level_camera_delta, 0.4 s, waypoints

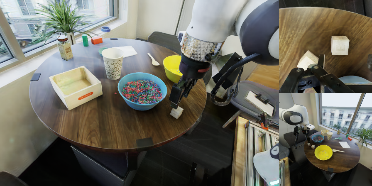R 163 323 326, 1 100 1, -65 1 -76, 66. Camera 396, 6 68 73, 100 -9 0

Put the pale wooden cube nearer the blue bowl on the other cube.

R507552498500503501499
